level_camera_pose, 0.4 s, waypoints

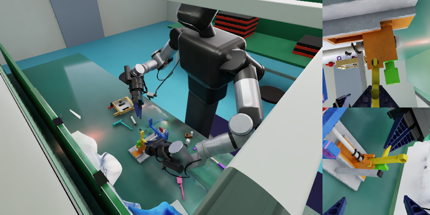R -128 702 732, 21 53 -82, -10 -82 -56, 69. L -81 760 583, -60 53 60, -76 -13 -64, 11. Camera 871, 0 65 76, 100 0 0
R468675433521553418490418444069 L480690396440553560424487436011

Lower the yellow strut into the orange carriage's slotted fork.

R468676433521554418491418444070 L482691398429549550430459441000
